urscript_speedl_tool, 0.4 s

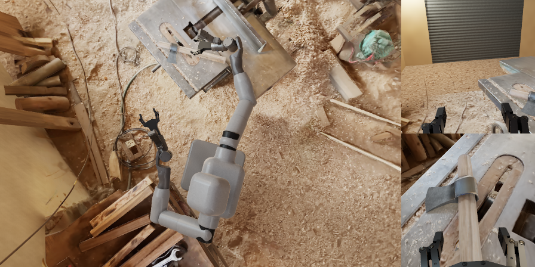R -36 1401 629, -82 54 22, 26 0 97, 72. L -282 1257 195, -39 -8 92, 92 -3 39, 71. Camera 1514, 0 100 7, 100 0 0

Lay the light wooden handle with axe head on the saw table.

halt
